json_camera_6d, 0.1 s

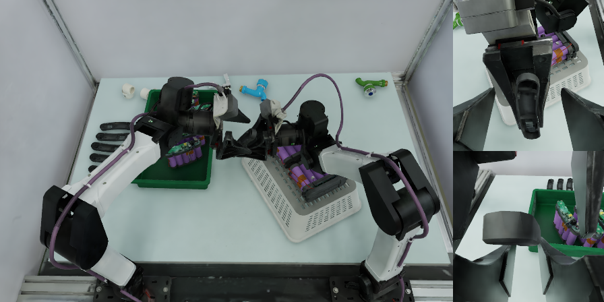R 35 -9 896, -100 10 1, -8 -83 55, 26. L 48 -40 837, 98 7 19, 2 90 -44, 79. Camera 963, -6 -54 -84
{"right": {"position": [0.035, -0.009, 0.896], "rotation": [-0.064, -0.551, -0.832, -0.076, -0.828, 0.555], "gripper": 0.026}, "left": {"position": [0.048, -0.040, 0.837], "rotation": [0.205, -0.437, -0.876, 0.023, 0.897, -0.442], "gripper": 0.079}}

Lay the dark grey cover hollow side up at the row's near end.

{"right": {"position": [0.035, -0.008, 0.896], "rotation": [-0.065, -0.553, -0.831, -0.076, -0.828, 0.556], "gripper": 0.000}, "left": {"position": [0.047, -0.041, 0.836], "rotation": [0.207, -0.437, -0.875, 0.026, 0.897, -0.441], "gripper": 0.080}}
